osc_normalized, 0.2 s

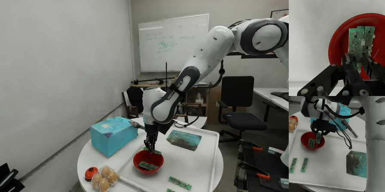R 623 171 101, 2 3 -100, -4 100 3, 25. Camera 302 740 590, 50 -82 -27, -86 -51 -5

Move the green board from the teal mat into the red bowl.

[0.019, 0.072, -0.051, 0.003, 0.003, 0.005, 1.00]
